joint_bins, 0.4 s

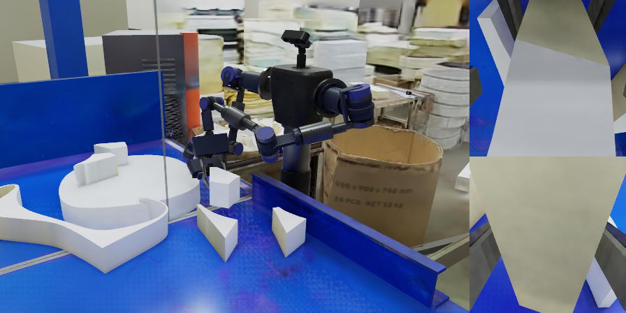R joints 111 -95 -84 -83 60 75 -70, 452 27 177, 17 92 -34, 98 -18 1, 52. L joints 14 107 -23 -54 -55 122 22, 455 36 240, 7 37 -93, -98 17 0, 90. Camera 1325 1482 931, -52 -78 -34, -83 56 0

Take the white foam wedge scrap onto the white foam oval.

128 131 125 128 131 126 130 33 117 125 134 124 112 129 122 255
